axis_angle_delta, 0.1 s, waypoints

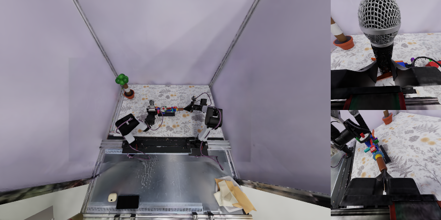R 349 -203 97, 27 95 -14, 87 -30 -38, 0. L 342 127 127, 100 3 2, 3 -100 0, 37. Camera -175 -4 972, 50 0 -87, 1 -100 0

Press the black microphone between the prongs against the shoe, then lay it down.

right position: 0.0 0.1 0.0; rotation: -0.08 -0.99 0.09 0.4
left position: 0.0 2.1 0.3; rotation: -0.31 -0.29 -0.91 2.5; gripper: 2.7
